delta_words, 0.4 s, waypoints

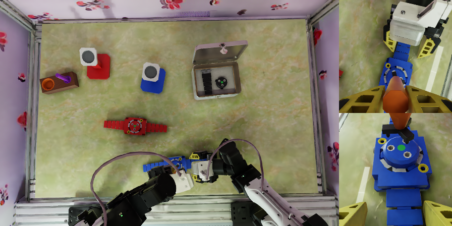R 89 841 -129, -81 58 -7, -9 0 100, 54. L 18 709 -133, 53 82 21, 34 2 -94, 18. Camera 862, 0 100 9, 100 0 0

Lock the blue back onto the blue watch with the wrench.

R left 8 down 3 away 8 ccw 1 open 1 L down 8 away 4 tipaway 0 close 15
